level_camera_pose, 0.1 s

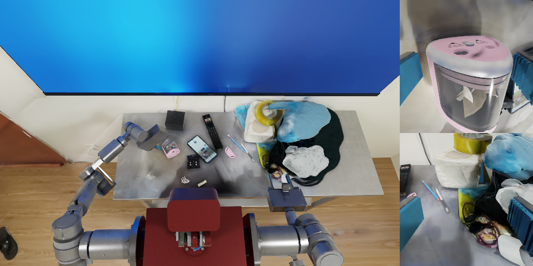R 371 1123 323, -3 38 92, 100 0 3, 74. L -173 1252 544, 42 90 13, 78 -43 46, 74. Camera 1311, 1 90 44, 100 -1 0
R593781331497538592600500503074 L457813386542590513578457546074

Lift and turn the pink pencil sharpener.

L458815386541590513578458546074
